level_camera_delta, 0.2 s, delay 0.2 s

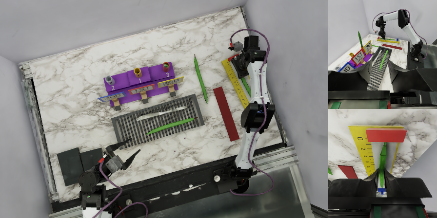R 373 1312 317, -3 100 8, 90 -1 44, 17. L -116 1044 -23, 79 0 62, 62 0 -79, 49. Camera 1342, 0 99 11, 100 0 0

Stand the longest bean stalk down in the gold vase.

R493451491514500507483 L500500500500500500501
